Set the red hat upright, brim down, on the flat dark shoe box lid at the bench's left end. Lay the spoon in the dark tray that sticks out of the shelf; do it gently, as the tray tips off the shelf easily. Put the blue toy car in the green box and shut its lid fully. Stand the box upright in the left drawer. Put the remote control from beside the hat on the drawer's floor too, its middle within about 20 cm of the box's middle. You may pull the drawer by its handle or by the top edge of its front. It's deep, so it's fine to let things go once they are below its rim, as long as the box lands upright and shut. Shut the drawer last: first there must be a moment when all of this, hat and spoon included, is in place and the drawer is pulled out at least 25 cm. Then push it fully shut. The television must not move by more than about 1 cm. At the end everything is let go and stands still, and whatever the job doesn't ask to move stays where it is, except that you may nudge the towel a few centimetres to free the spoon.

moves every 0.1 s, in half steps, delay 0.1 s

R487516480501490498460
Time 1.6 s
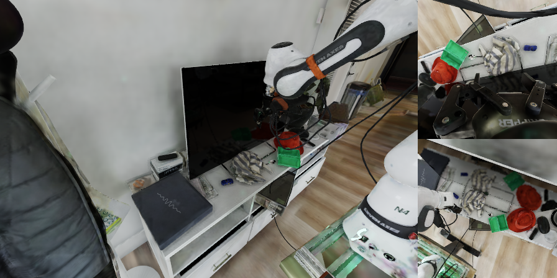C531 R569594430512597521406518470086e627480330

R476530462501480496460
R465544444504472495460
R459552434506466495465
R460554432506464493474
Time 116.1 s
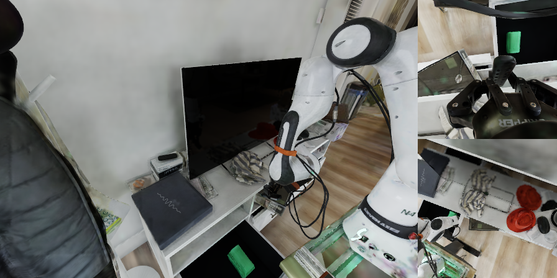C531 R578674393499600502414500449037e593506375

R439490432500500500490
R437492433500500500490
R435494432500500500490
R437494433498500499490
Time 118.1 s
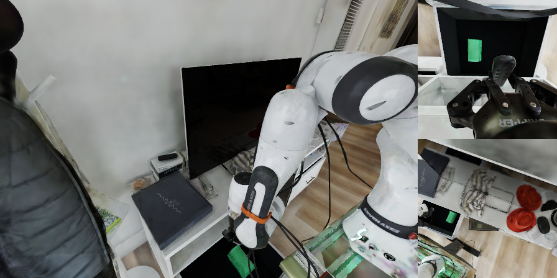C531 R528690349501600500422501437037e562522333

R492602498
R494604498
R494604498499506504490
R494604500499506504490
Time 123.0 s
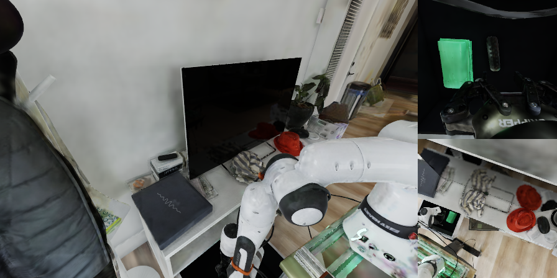C531 R525760348501600500421501439060e558592335

R499502496
R499502496
hold
hold
hold
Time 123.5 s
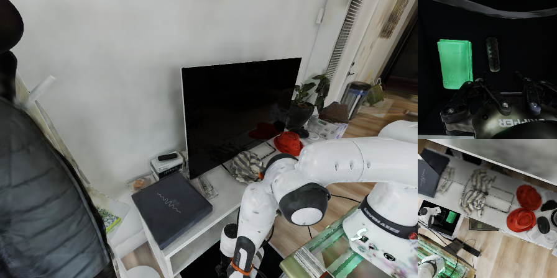C531 R526760348501600500421500439060e558592335

hold
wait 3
R500474500
R500446500
R502418501
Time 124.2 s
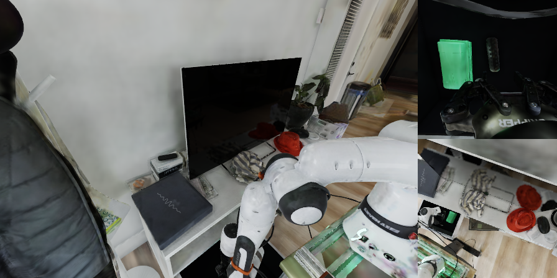C531 R526760348501600499421500439060e558591335

R504396501
R508370500
R515350500
R519336499
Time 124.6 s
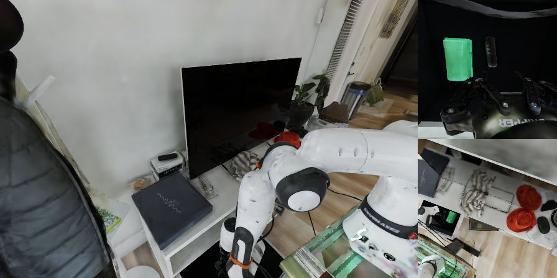C531 R524748348500600499421499438060e555580337

R523328499
R527324500
R528324498
R527324500
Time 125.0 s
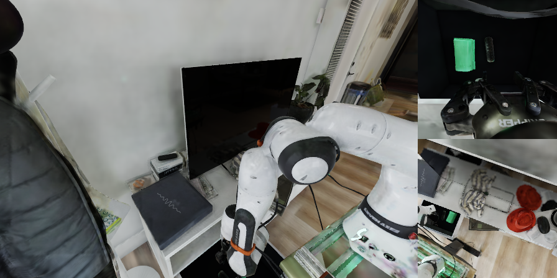C531 R524727348500600499421499438060e553559339

R527326500
R528328498
R526328495
R528330498
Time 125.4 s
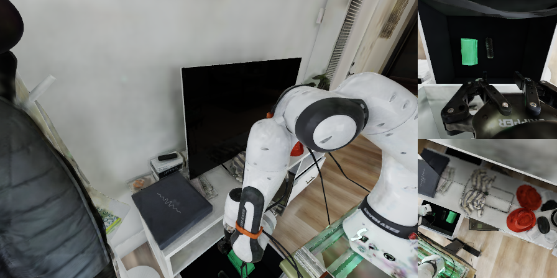C531 R525704348499600499422499438060e556537338

R528330504502504499500
R532346512502506501500
R535364517502510501500
R542382527501512502460
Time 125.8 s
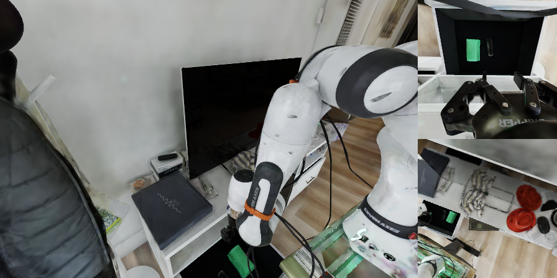C531 R528683349499600499422499438060e565517335

R544396536499514502460e581406510
R548410543499518504460e580418526
R551418553498520506460
R554430562498522508461
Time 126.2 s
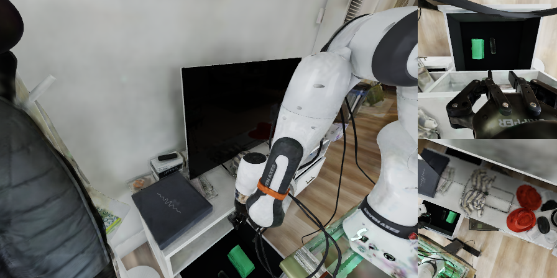C531 R534669354498600499419498441034e575504336

R556438565495522509469
R553446566497522511479
R552454572498520512487
R550458576498522512500
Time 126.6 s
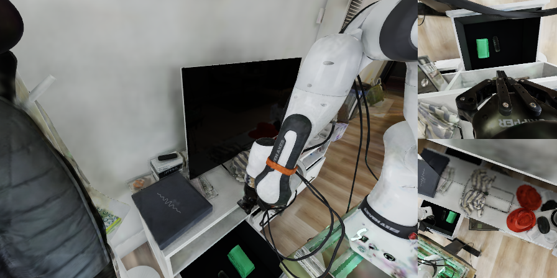C531 R543662364495600497414494450001e585497345

R550462576498522512500
R550464576500522513500
R550464578500522513500
R550466578500522513500
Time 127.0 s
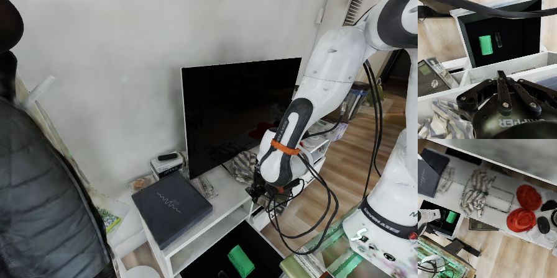C531 R552658374490599495410489458000e595494355

R550466578500522513500
R551466580501522511500
R551468580501522511500
R551468580501522511500
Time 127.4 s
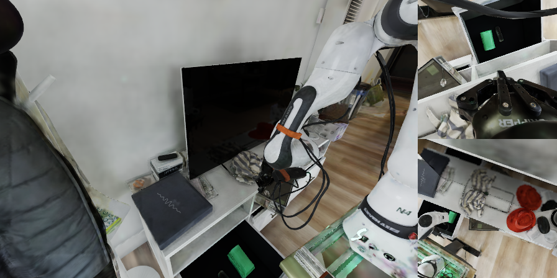C531 R560654386484599495407484467000e607491362

R550470578499522510500
R550470576497522510500
R549470575497524510500
R546470576497524510500
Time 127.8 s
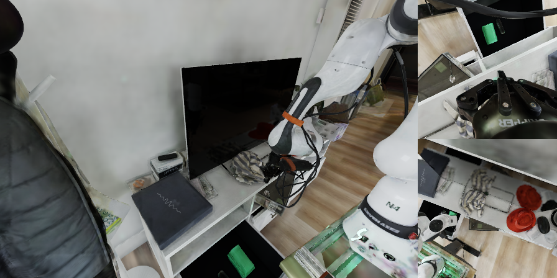C531 R570651397480598497405480476000e617489366

R544468578497522511500
R540470581497522511500e525488485
R537470584497524511500e521490485
R536470588498524512500
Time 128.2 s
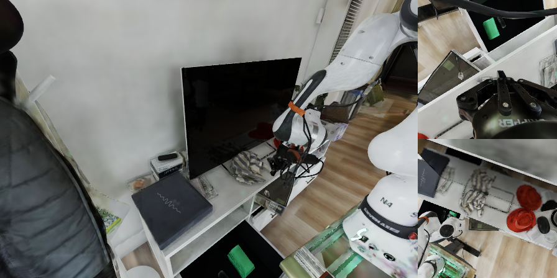C531 R580648407476597497404476486000e624488365

R536470590498524512500
R541472592498524512500
R543474592498526512500
R545476595498526512500
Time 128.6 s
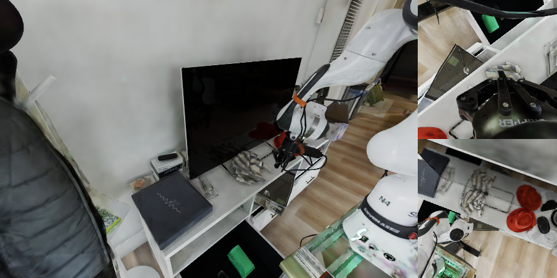C531 R588645418472596499404472496000e627487364

R543476594498526512500
R543478594498526512500
R545480595498526512500
R547484595499526510500
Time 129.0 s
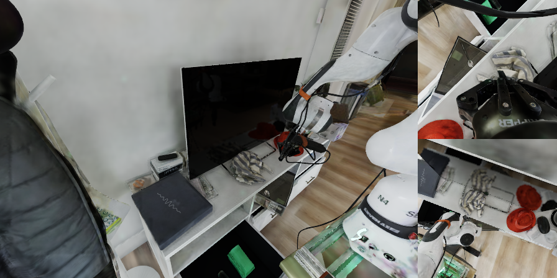C531 R596642429468595503405468507000e631487365

R546488597499526510500
R544494597499528510500
R544496599498528512500
R544500599498530512500
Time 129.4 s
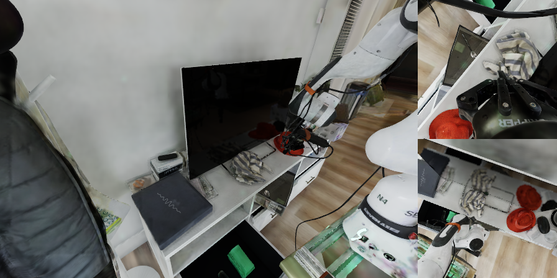C531 R605639441466594508408465516000e635488366

R545500599498530512500
R547502602497530510500
R547504602497530510500
R547504602497532510500
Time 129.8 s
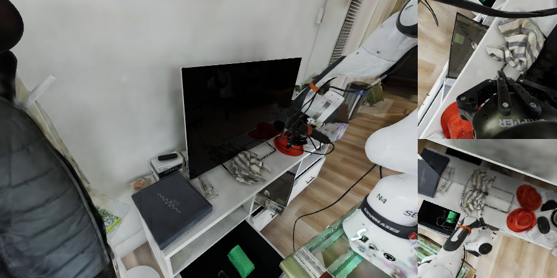C531 R614638452464593513411462527000e639490370

R547506602499532510500
R549508602499532510500
R551508603499532510500
R553510603500532508500
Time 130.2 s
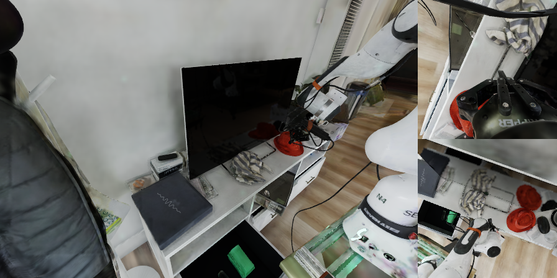C531 R622638464464591519417459537000e643493375

R553512603500534508500
R553512603500534508500
R553514603500534508500
R553514603500532508500
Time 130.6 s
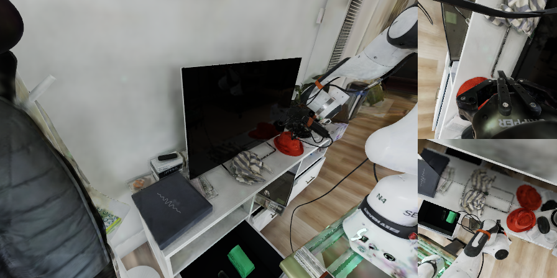C531 R631637476465590525424457548000e647497379

R553516603500532506500
R553518603500532506500
R553518603500534506500
R552518605500534506500
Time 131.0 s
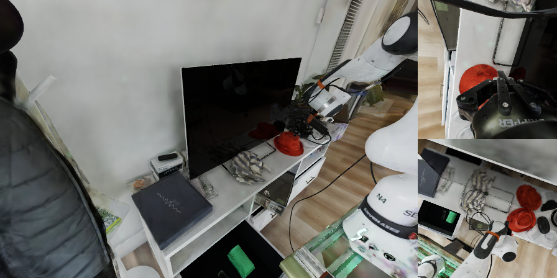C531 R640637487466589531432454557000e650502384

R552518605500534506500
R551518607501532504500
R551520607503532505500
R547526608501530504500
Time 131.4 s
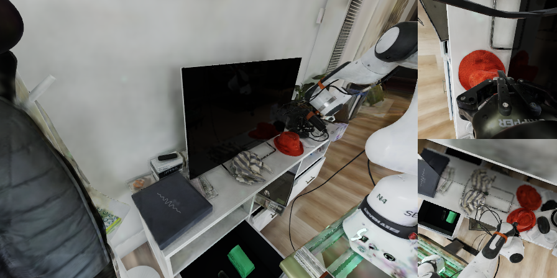C531 R648638499469588537441452565000e652507389

R542532604501528504500
R527532585501522504500
R516538578499516504500
R510538570499512504500
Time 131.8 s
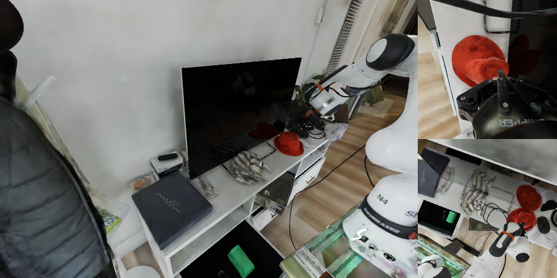C531 R655640510472587541449450570000e653514394

R507538567499510502500
R504536562499510502500
R502530549498508501500
R499528544498508501500
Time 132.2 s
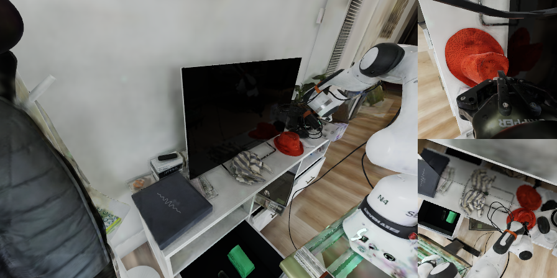C531 R657643517473586542452450572000e653520398

R497526539498506501500
R495526536498506501500
R496526534498506501500
R496526534498506501500
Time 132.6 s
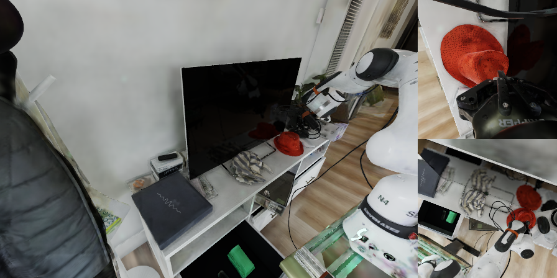C531 R657645520473586543452449572000e653523400

R496526534
R495524530
R494520525
R496518522
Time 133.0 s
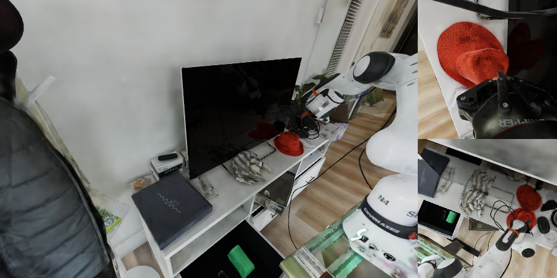C531 R658647522473586543453449572000e653526401

R494514519
R495512517
R493512515
R495510511
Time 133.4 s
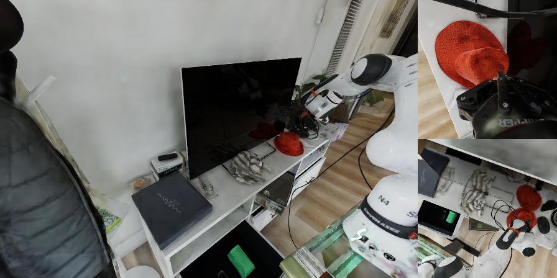C531 R657648523473586543454450573000e652528402

R498506506
hold
R504498499
R503496497
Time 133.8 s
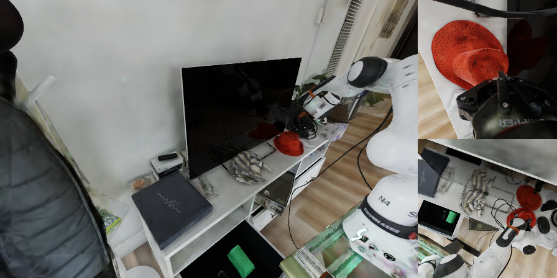C531 R657649525474587543454450574000e651529403

R501496496
R499498496
R499498496
R499498496
R499498496
R499498496
R499498496
R497520491
R495540488
R494552486
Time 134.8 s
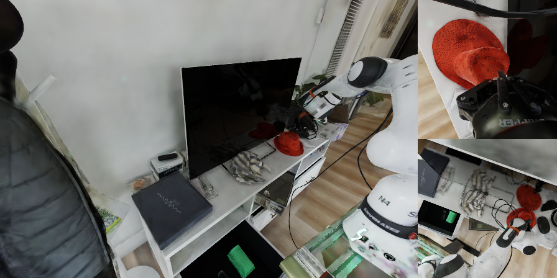C531 R657650524474587542455450574000e652530403

R495558490
R499548498
R499536504
R504520495505500497500
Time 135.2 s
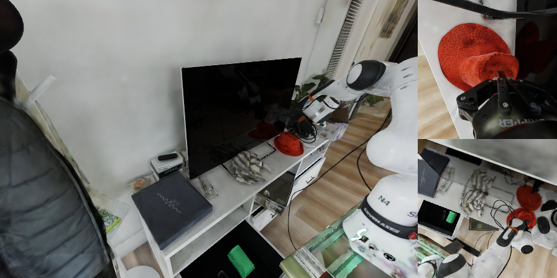C531 R656657521473588540455452575000e653532404

R510510482505500497500
R514508469
R516508455
R517506443
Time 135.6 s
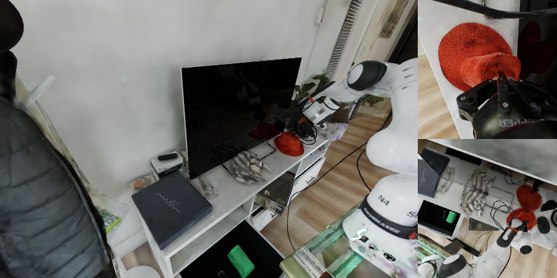C531 R657658520473587541455451574000e654533404

R516506434
R514506427
R512508426
R508508440
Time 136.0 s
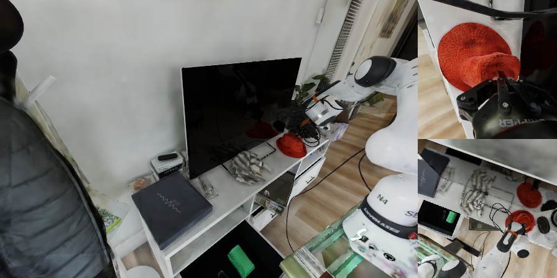C531 R660658515473587542455450574000e657529401

R507508442
R505508447
R505508449
R505506456
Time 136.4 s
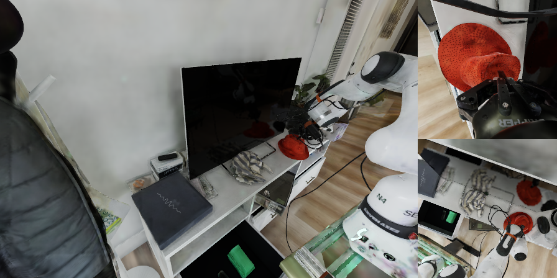C531 R661658509473587542455450574000e659526399

R504506457
R506506460
R505506462
R505504462
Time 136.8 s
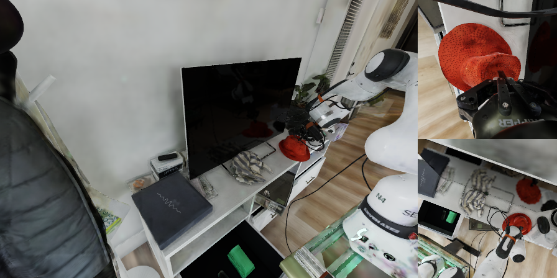C531 R661658506473587542455450574000e661525398

R506504464
R505504470
R503504476
R502504480
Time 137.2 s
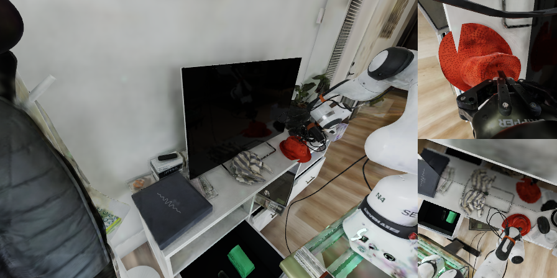C531 R662658503472587541455450574000e662524397

R501504482
R500504485
R502504488
R500502492
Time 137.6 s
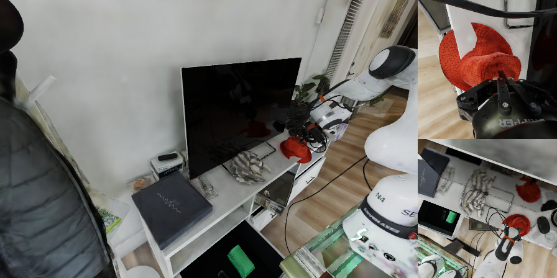C531 R662658502474587542454450574000e662523396

R501502496
hold
hold
hold
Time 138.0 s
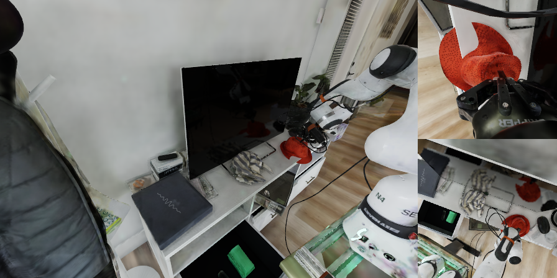C531 R662658501474587542454451574000e662522396

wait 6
R502478499505496504500
R507452492509492505500
R523450471517488511500
R540450451522484517500
R552466436529484521500
